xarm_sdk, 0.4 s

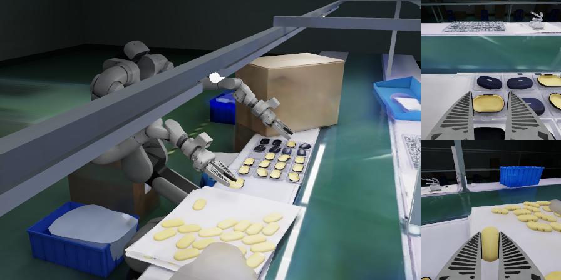R 529 -257 98, 87 -25 -42, -28 -96 0, 35. L 628 445 68, 78 3 -62, 3 -100 0, 75. Camera 971 -1660 803, -33 88 -34, 94 35 0
right.set_servo_cartesian([529.3, -257.4, 98.4, 179.9, -64.9, -16.2])
right.set_gripper_position(250)
left.set_servo_cartesian([628.2, 445.0, 67.8, -179.6, -51.4, 1.4])
left.set_gripper_position(531)

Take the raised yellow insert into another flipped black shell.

right.set_servo_cartesian([529.2, -257.3, 98.2, 179.9, -64.9, -16.1])
right.set_gripper_position(185)
left.set_servo_cartesian([627.0, 442.9, 67.9, -179.9, -51.3, 1.5])
left.set_gripper_position(537)
